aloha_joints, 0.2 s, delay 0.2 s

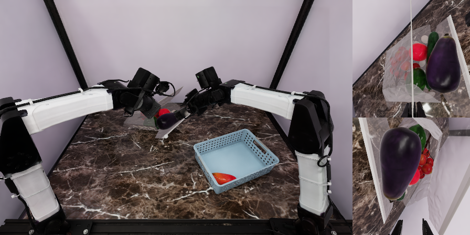R joints 43 117 104 -28 -10 -100, 430 -22 204, 47 60 -65, 39 52 76, 21. L joints -45 101 92 -37 -26 13, 392 115 241, 74 -13 -65, -53 -72 -45, 1. Camera -180 8 658, 77 1 -64, 0 -100 -1
[-0.785, 1.759, 1.602, -0.644, -0.448, 0.224, 0.02, 0.744, 2.039, 1.808, -0.493, -0.179, -1.750, 0.22]

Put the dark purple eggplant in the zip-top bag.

[-0.785, 1.764, 1.601, -0.640, -0.436, 0.230, 0.00, 0.745, 2.047, 1.810, -0.495, -0.181, -1.753, 0.22]
